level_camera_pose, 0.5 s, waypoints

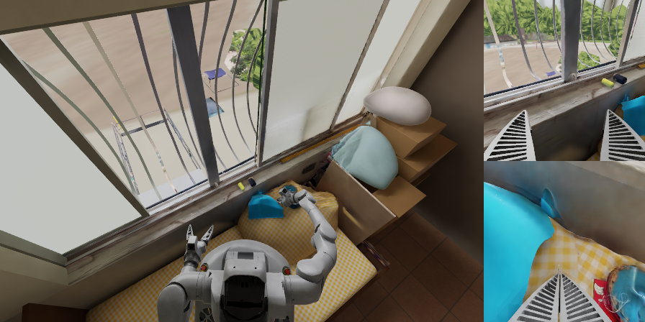R 266 1396 759, -35 85 39, 59 -13 80, 0. L -247 1139 449, 3 38 92, 100 -1 -2, 119. Camera 1675, -1 77 64, 100 1 0
R567849440465585539559487580000 L438785362503538592600499498119

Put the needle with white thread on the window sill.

R572833445465585540560488579000
